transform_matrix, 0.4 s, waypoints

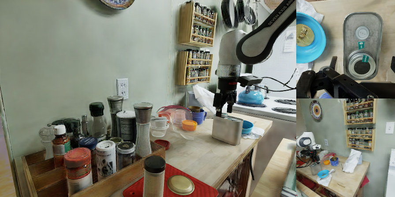R 321 78 114, -1 0 -100, 9 100 0, 87. Camera 56 772 321, 73 -65 -20, -67 -75 1
matrix: -0.996 0.092 -0.012 0.321 0.092 0.996 -0.001 0.078 0.011 -0.002 -1.000 0.114; gripper: 0.087

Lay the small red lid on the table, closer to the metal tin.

matrix: -0.984 -0.180 0.002 0.329 -0.180 0.983 0.018 0.125 -0.005 0.018 -1.000 0.157; gripper: 0.088
